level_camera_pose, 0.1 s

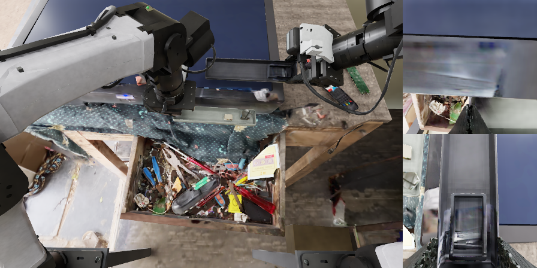R 194 377 334, -57 77 29, 4 -32 95, 47. L -66 463 283, -3 99 12, 100 4 -5, 1. Camera 552, 0 90 43, 100 0 0
R549594334443577529504468595047 L484616321497599512600504495001

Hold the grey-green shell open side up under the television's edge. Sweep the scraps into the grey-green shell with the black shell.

R538594346443577530505467594003 L474612321501599515600500494000
